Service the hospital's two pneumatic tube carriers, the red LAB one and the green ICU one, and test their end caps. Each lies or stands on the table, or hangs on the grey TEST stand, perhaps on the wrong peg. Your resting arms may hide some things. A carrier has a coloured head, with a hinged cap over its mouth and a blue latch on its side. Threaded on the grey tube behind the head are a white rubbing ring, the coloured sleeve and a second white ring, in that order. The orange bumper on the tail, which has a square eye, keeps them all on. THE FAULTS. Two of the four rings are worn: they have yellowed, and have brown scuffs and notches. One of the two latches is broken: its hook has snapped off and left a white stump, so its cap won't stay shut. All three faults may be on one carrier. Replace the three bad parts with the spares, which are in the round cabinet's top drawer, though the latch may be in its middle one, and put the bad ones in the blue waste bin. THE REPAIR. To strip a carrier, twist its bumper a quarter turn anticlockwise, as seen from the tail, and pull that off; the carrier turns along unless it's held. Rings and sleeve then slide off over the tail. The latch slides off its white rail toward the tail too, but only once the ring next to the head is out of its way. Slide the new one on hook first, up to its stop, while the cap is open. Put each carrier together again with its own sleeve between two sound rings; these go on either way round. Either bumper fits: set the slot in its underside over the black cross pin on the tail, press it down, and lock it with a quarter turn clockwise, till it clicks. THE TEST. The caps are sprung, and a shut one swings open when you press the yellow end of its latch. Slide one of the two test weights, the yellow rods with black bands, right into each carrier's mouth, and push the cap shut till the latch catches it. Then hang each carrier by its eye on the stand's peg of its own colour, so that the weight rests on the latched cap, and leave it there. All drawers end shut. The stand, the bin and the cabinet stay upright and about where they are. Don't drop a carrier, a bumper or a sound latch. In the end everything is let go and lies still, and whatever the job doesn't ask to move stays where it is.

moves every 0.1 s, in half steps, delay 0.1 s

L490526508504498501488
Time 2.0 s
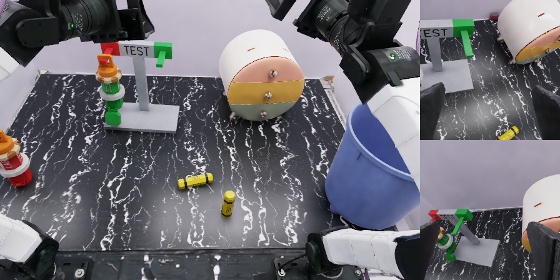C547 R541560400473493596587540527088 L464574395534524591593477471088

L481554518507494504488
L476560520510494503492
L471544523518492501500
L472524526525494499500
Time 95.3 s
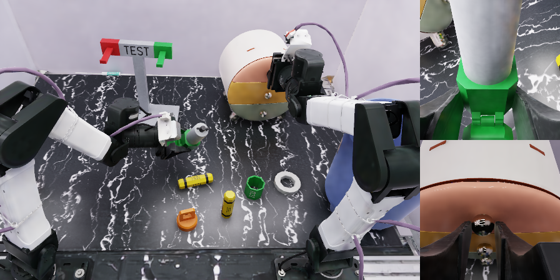C547 R552624436487513598599499513022 L495654394596519522510549413046

R513502408
R513502406
R513502408
R512500412
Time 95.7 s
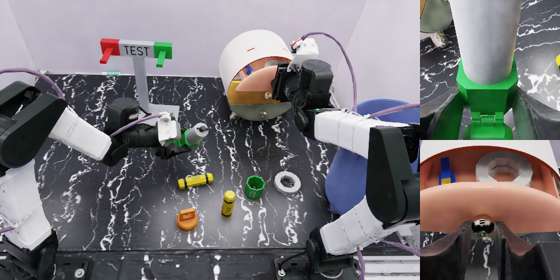C547 R554624423487513598599499514022 L495654394596519522510549413046

R512500420
R509500436
R507500446
R506500454
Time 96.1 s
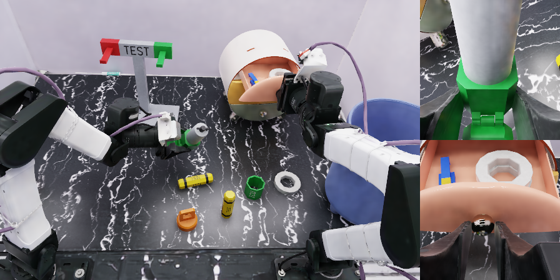C547 R556623413487514598599499514022 L495654394596519522510549413046

R505500460
R504500464
R504500470
R504500470
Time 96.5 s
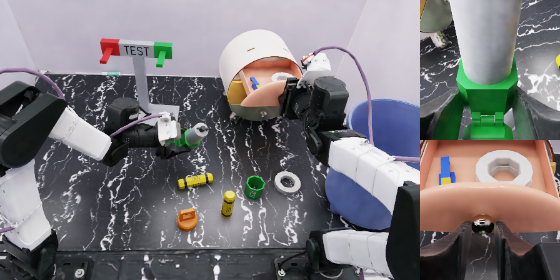C547 R556623409487514598599499514022 L495654394596519522510549413046

R502500476
R502500476
R502500476
R503500474
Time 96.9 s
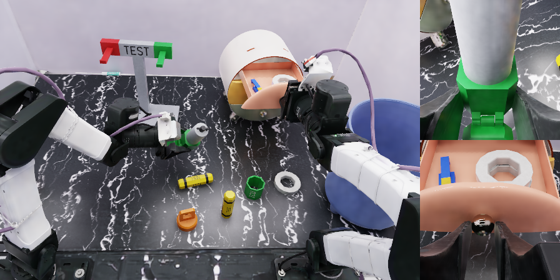C547 R557623406487515598599499514022 L495654394596519522510549413046

R502500478
R500500485
R501500490
R500500492
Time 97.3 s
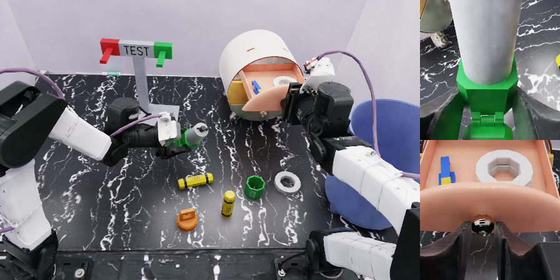C547 R557623405487515598599499514022 L495654394596519522510549413046

R500500492
R500500492
R500500492
R500500494
hold
